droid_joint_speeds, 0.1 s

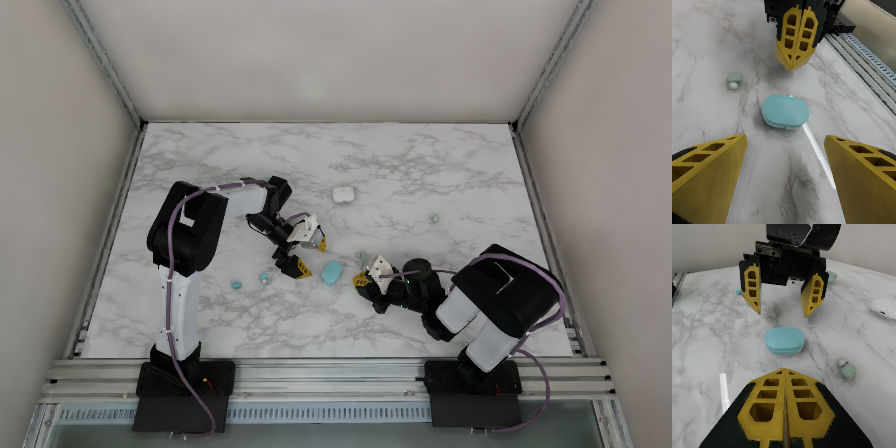R joints 39 96 6 63 -22 -10, 214 -61 41, 43 80 -41, 88 -48 -1, 0. L joints -23 123 76 -51 55 89, 264 36 38, -41 -72 -56, -90 39 17, 76. Camera -164 1 956, 50 -1 -86, -1 -100 1

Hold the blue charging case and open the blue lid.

[0.01, 0.03, -0.01, 0.04, 0.01, 0.00, 1.00, 0.03, 0.10, 0.05, -0.07, 0.08, 0.41, 0.19]
